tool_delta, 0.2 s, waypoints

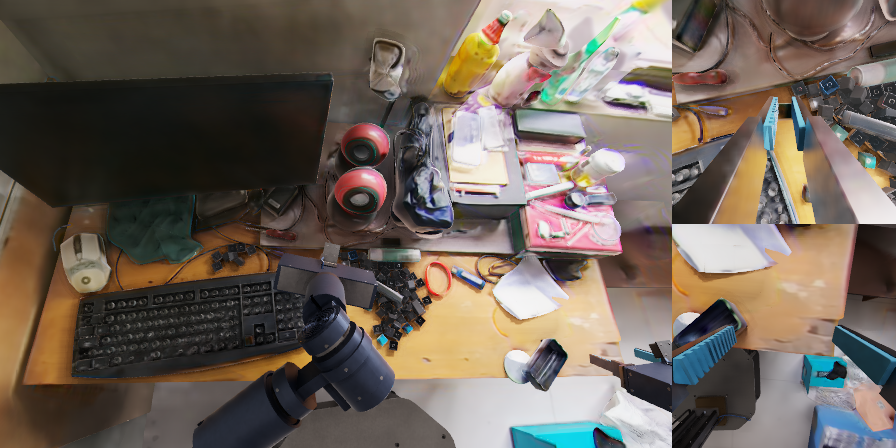R 628 656 -9, -2 96 29, 99 -1 11, 91. L 66 693 173, 9 87 49, 98 0 -18, 13. Camera 735, 11 93 34, 99 -12 0

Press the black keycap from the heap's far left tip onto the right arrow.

R500500500 L471482474505500490487
